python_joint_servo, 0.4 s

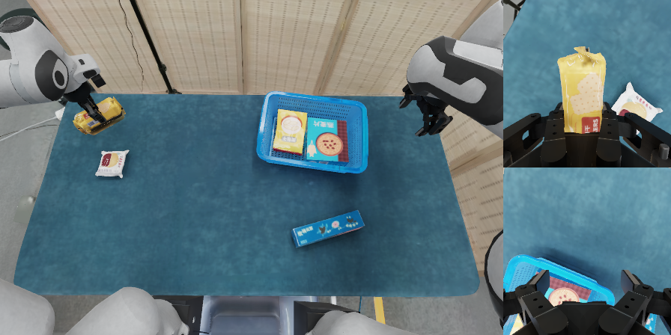R joints -32 11 16 -114 -4 125 12, 566 -416 239, 0 0 -100, -94 -33 0, 85. L joints 49 33 -28 -102 19 130 17, 597 513 132, -1 -1 -100, -77 -64 1, 32. Camera 135 -1 866, 39 2 -92, 6 -100 1
right.servo_j([-0.560, 0.197, 0.285, -1.994, -0.063, 2.180, 0.207])
right.gripper.move(0.085)
left.servo_j([0.851, 0.575, -0.491, -1.786, 0.339, 2.268, 0.298])
left.gripper.move(0.032)

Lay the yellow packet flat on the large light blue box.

left.servo_j([0.830, 0.404, -0.565, -2.021, 0.313, 2.432, 0.264])
left.gripper.move(0.015)
